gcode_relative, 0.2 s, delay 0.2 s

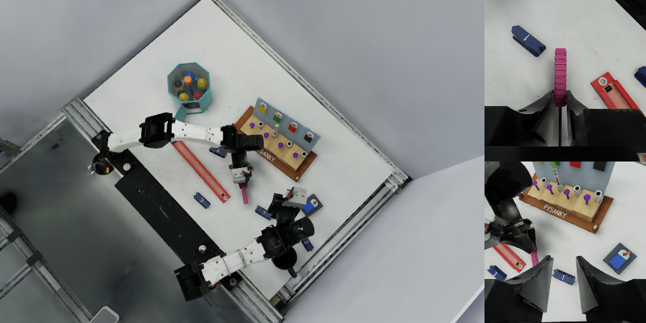R 324 -295 221, 66 58 -47, 58 -80 -18, 32. L 275 -159 52, -52 -73 -44, -82 58 0, 17. Camera 116 -321 1487, 15 16 -98, 72 -70 0

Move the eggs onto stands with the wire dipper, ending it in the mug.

T1 G91 G1 X-13.7 Y17.1 Z-5.7 A1.3 B-2.6 C4.0 S32.5
T2 G91 G1 X-4.1 Y19.5 Z16.2 A-2.9 B1.3 C2.7 S0.0
